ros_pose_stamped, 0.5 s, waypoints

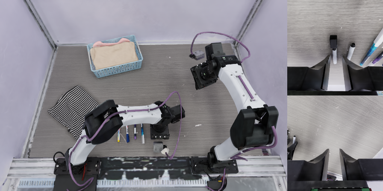R 331 -257 168, 37 18 -91, 43 -90 0, 29. L 191 -65 14, 1 1 -100, -1 100 1, 31. Camera -159 -9 949, 49 1 -87, 0 -100 -2
right_pose: {position: {x: 0.3312, y: -0.2573, z: 0.1676}, orientation: {x: -0.953, y: -0.215, z: -0.206, w: 0.049}}
right_gripper: {position: 0.0294}
left_pose: {position: {x: 0.1907, y: -0.0651, z: 0.0141}, orientation: {x: -0.005, y: 1.000, z: 0.005, w: 0.004}}
left_gripper: {position: 0.0311}

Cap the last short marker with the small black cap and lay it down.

right_pose: {position: {x: 0.3312, y: -0.2575, z: 0.1677}, orientation: {x: -0.953, y: -0.214, z: -0.207, w: 0.048}}
right_gripper: {position: 0.0303}
left_pose: {position: {x: 0.1890, y: -0.0455, z: 0.1165}, orientation: {x: -0.026, y: 1.000, z: 0.006, w: 0.002}}
left_gripper: {position: 0.0314}
